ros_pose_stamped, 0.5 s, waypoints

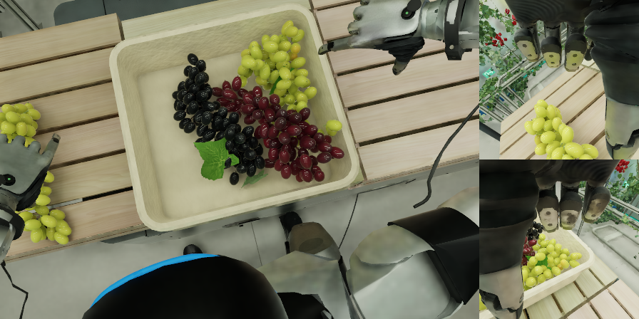R 260 -284 506, 1 -12 -99, -63 -77 9, 89, tips -18 -55 135, -19 -168 127, 3 -89 86, 15 -87 85, 32 -94 83. L 300 223 437, 16 23 -96, 80 -59 0, 89, tips -9 52 136, -12 163 128, 9 87 86, 22 90 85, 38 96 78. Camera 89 -20 1022, 19 -8 -98, -38 -93 0
right_pose: {position: {x: 0.2603, y: -0.2843, z: 0.5064}, orientation: {x: 0.942, y: -0.331, z: 0.023, w: 0.055}}
right_gripper: {position: 0.0894}
right_thumb: {thumb_x: -0.0178, thumb_y: -0.0551, thumb_z: 0.1354}
right_index: {index_x: -0.0192, index_y: -0.1682, index_z: 0.1270}
right_middle: {middle_x: 0.0029, middle_y: -0.0888, middle_z: 0.0862}
right_ring: {ring_x: 0.0154, ring_y: -0.0873, ring_z: 0.0851}
right_little: {little_x: 0.0324, little_y: -0.0937, little_z: 0.0830}
left_pose: {position: {x: 0.3003, y: 0.2233, z: 0.4373}, orientation: {x: -0.884, y: -0.446, z: -0.125, w: 0.065}}
left_gripper: {position: 0.0889}
left_thumb: {thumb_x: -0.0087, thumb_y: 0.0524, thumb_z: 0.1356}
left_index: {index_x: -0.0119, index_y: 0.1626, index_z: 0.1277}
left_middle: {middle_x: 0.0086, middle_y: 0.0875, middle_z: 0.0861}
left_ring: {ring_x: 0.0222, ring_y: 0.0904, ring_z: 0.0848}
left_little: {little_x: 0.0375, little_y: 0.0959, little_z: 0.0781}

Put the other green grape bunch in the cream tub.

right_pose: {position: {x: 0.2603, y: -0.2843, z: 0.5064}, orientation: {x: 0.942, y: -0.331, z: 0.023, w: 0.056}}
right_gripper: {position: 0.0930}
right_thumb: {thumb_x: -0.0177, thumb_y: -0.0555, thumb_z: 0.1354}
right_index: {index_x: -0.0190, index_y: -0.1677, index_z: 0.1274}
left_pose: {position: {x: 0.3004, y: 0.3184, z: 0.4353}, orientation: {x: -0.891, y: -0.409, z: -0.173, w: 0.097}}
left_gripper: {position: 0.0917}
left_thumb: {thumb_x: -0.0086, thumb_y: 0.0526, thumb_z: 0.1356}
left_index: {index_x: -0.0117, index_y: 0.1620, index_z: 0.1281}
left_little: {little_x: 0.0375, little_y: 0.0959, little_z: 0.0780}
